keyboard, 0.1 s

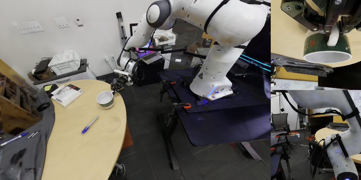R -233 499 487, -46 9 -88, 89 6 -46, 16. Camera 558, -7 70 71, 100 10 0

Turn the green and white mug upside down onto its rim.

> d1 r4 i4 q1 j8 x16
